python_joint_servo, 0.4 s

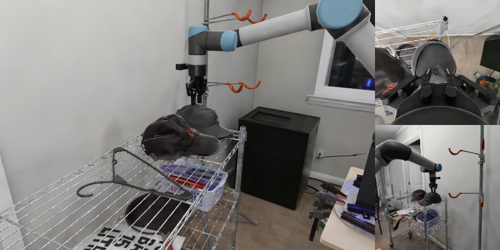R joints -163 -46 61 -105 -90 11, 702 348 130, 0 0 -100, 9 -100 0, 40. Camera 38 1210 406, 60 -72 -34, -77 -64 0
arm.servo_j([-2.852, -0.805, 1.069, -1.835, -1.574, 0.199])
arm.gripper.move(0.040)

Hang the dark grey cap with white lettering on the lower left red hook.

arm.servo_j([-2.857, -0.804, 1.075, -1.840, -1.567, 0.195])
arm.gripper.move(0.000)
